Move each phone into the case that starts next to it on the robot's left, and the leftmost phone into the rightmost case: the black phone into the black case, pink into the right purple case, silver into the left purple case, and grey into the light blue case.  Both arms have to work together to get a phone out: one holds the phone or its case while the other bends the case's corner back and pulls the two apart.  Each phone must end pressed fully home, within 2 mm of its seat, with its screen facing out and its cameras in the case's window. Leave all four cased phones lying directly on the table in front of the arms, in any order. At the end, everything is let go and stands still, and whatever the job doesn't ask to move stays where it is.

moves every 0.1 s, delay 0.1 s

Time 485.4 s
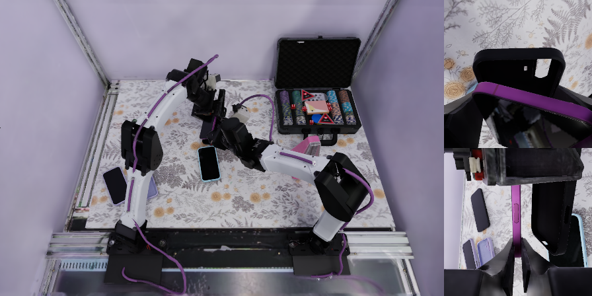C560 R491699382454545576575566507008 L498708402551584517584456467075

R502501501 L502496501
L502496500
L501497500
L502497499
L501498498
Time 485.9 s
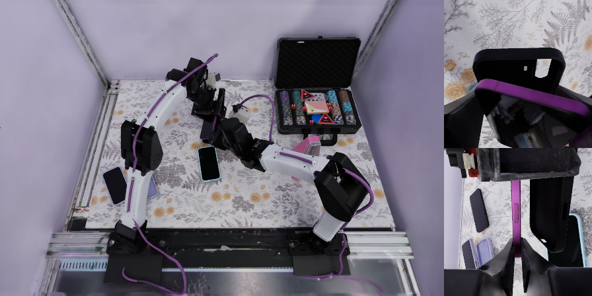C560 R492699382454545576575565506008 L498707403551584518584456467075

L501498498
L501499498
L501498498
L501499498
R497504489 L502499498
R495508478 L502500499
R492513465 L503500499
R488509456502499503493 L503501498
R485499456503499505493 L504501498
R486495459504499506493 L504502498
R488490469504500507493 L505502497
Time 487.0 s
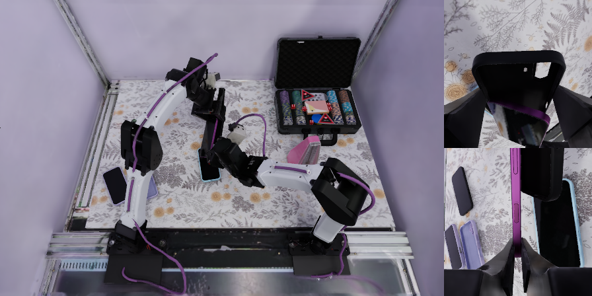C560 R490710367457550575579560505008 L498707403551584519584456467075

R489487477504501508493 L505502497
R491482487504501508493 L505503497
R493480494504501508493 L505503496
R494478498504500510493 L493509501
R494477500504499512493 L481515506
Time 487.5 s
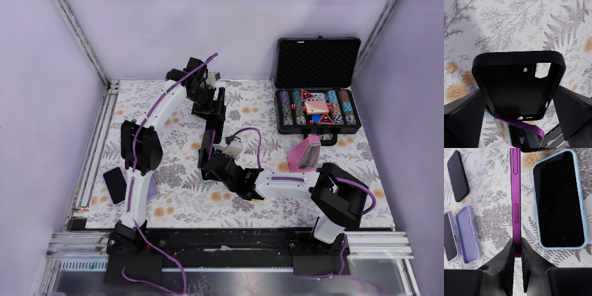C560 R488713359458550575580560505008 L498707404551584520584456467075

R493476500505496516493 L460527513
R491476500506494519493 L442538519
R490475500507492522493 L433541505494495504490
R488473501508491523493 L433540490491491506490
R490472502508492522493 L447537465487486510490
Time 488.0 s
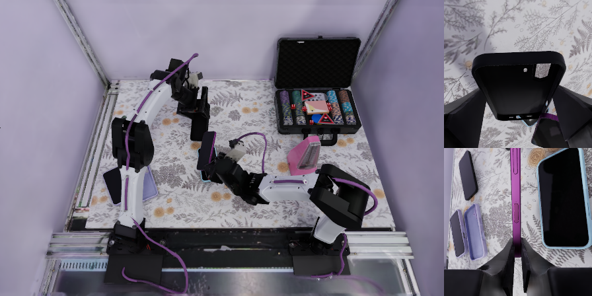C560 R488715358451544575573568509008 L480715410549585522587457475075

R488470502508492522493 L459523453487481512490
R485468500508491520493 L469512449488478514490
R484470500507491519493 L470508450488474514490
R486475499506492515493 L468513449486472515490
R488480499505493513493 L465521445483470516490
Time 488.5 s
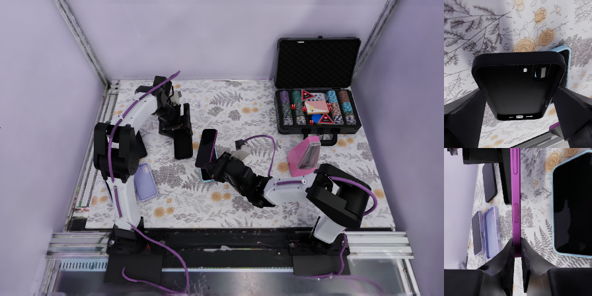C560 R488711359442531575561578515008 L462722391530594518595469506075

R490483498504494510493 L465523445481471516490
R490484498503494508493 L464522446481471516490
R491484498503495507493 L466519449483474515490
R491485498503495507493 L468518449483476514490
R492486499503496506493 L475522455484481511490
